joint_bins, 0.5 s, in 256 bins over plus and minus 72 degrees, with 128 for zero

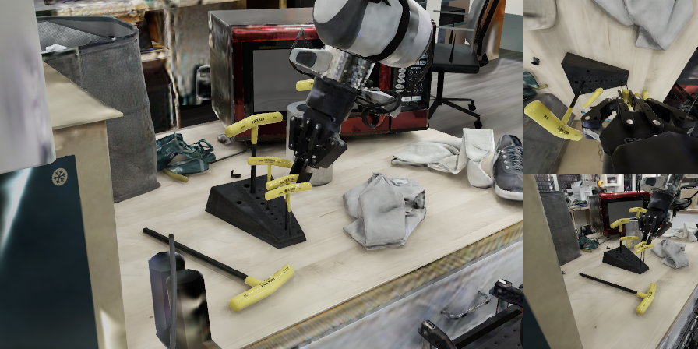R joints 16 -9 -5 -147 33 143 -99, 454 148 115, 10 36 -93, -99 11 -6, 20. Camera -276 772 533, 74 -55 -40, -60 -80 0

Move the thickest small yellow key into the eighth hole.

125 122 129 132 121 118 141 59
